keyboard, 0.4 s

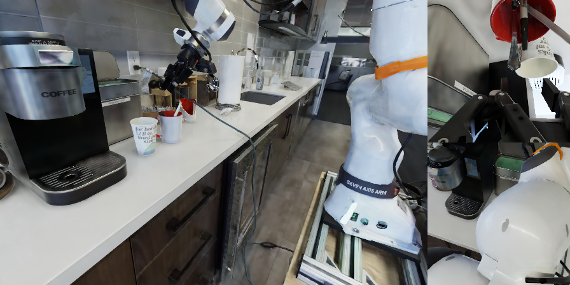R -163 132 765, -51 76 -40, 62 0 -79, 44. Camera 342, 2 41 91, 100 -6 0

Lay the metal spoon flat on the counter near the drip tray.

> a19 f29 s9 e1 x1
